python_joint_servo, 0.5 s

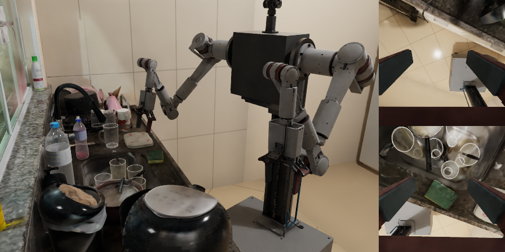R joints 123 -66 -85 -117 30 136 9, 443 -411 173, 22 0 -97, -1 -100 0, 78. L joints -128 -88 100 -113 -13 150 -19, 523 415 258, -1 3 -100, 1 -100 -3, 78. Torso joints 631. Base. Head 0 26. Camera 1237 845 730, -62 -71 -34, -75 66 0
right.servo_j([2.140, -1.158, -1.480, -2.040, 0.520, 2.375, 0.160])
right.gripper.move(0.078)
left.servo_j([-2.227, -1.539, 1.752, -1.975, -0.226, 2.625, -0.333])
left.gripper.move(0.078)
torso.move(0.631)
base.move(0.000, 0.000, 0.000)
head.move(0.000, 0.459)

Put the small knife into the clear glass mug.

base.move(0.017, 0.005, 0.014)
